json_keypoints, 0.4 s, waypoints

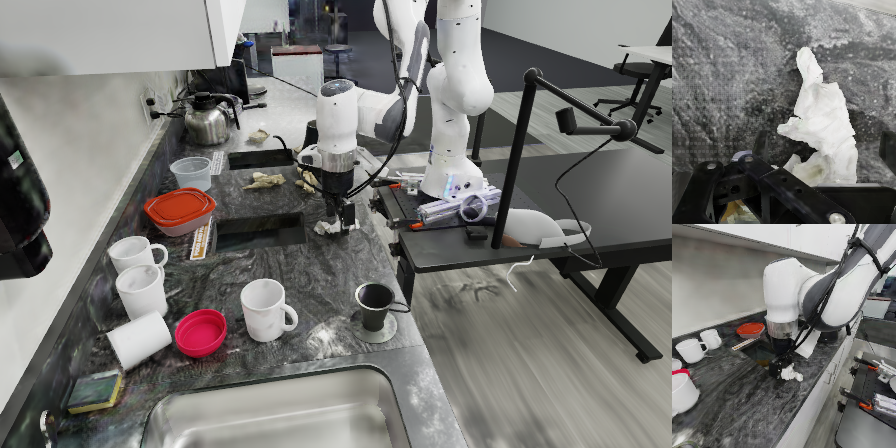R 400 303 30, 0 1 -100, -24 97 1, 88. Camera 518 1109 594, -12 -82 -57, -99 14 -1
{"arm": {"points": [400.2, 302.5, 149.5, 412.6, 251.1, 29.1, 387.0, 355.8, 30.0]}}

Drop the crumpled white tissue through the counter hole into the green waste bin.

{"arm": {"points": [397.7, 297.6, 141.6, 405.8, 265.4, 21.6, 389.9, 329.4, 21.5]}}
